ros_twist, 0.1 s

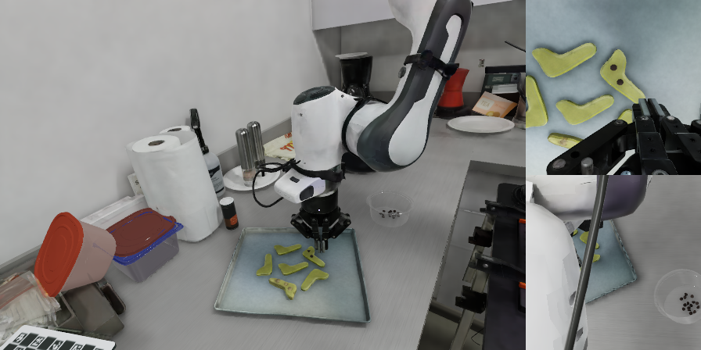R 481 185 56, 1 -2 -100, -88 -47 0, 6. Camera 251 594 488, 60 -66 -45, -77 -62 -13

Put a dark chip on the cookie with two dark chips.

twist: {linear: {x: -0.001, y: 0.005, z: -0.027}, angular: {x: 0.00, y: 0.00, z: 0.00}}
gripper: {position: 0.000}
